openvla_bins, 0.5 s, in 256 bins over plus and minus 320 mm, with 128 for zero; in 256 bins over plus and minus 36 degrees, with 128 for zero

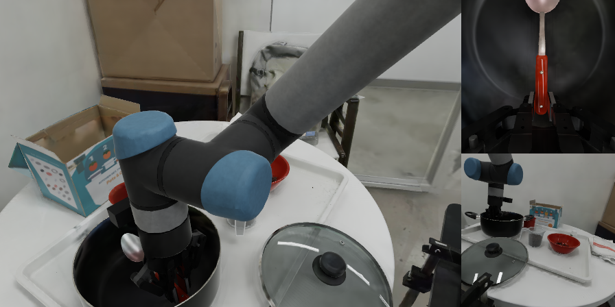R -88 222 544, 6 87 50, 69 -40 60, 16. Camera 544, 0 -84 -55

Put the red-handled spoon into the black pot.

128 133 131 128 128 128 0
